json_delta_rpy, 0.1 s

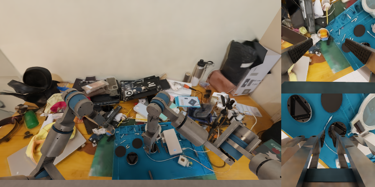R 355 -47 52, 0 0 -100, 83 -56 0, 20. L 454 209 120, 22 -14 -97, -50 -87 1, 93. Base. Camera 50 2 766, 74 1 -67, 0 -100 -1

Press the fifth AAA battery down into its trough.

{"right": {"position": {"x": 1.0, "y": 1.3, "z": -2.3}, "rotation": {"roll": -0.1, "pitch": 0.0, "yaw": -0.3}}}
